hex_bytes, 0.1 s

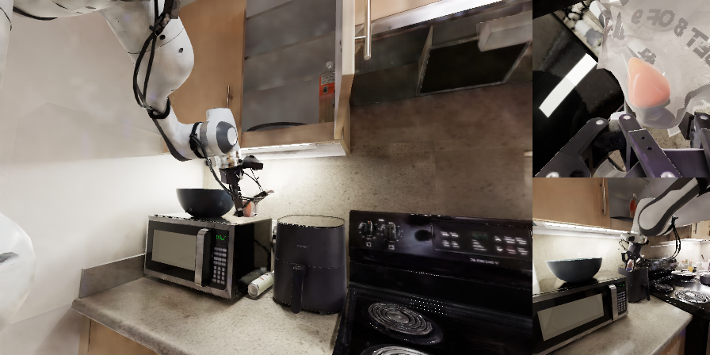R -93 57 762, 18 90 39, 27 33 -90, 42. Camera 389, 0 -8 100, 100 -3 0

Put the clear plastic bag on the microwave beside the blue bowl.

7F47918278257CA79FF5B
